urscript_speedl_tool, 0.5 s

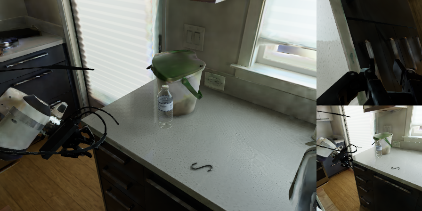R -242 621 644, 63 77 15, -69 63 -36, 31. Camera 638, 0 55 84, 100 0 0

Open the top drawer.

speedl(in_tool([-0.111, 0.047, 0.043, 0.28, 0.04, -0.35]), a=5)
rq_move(160)
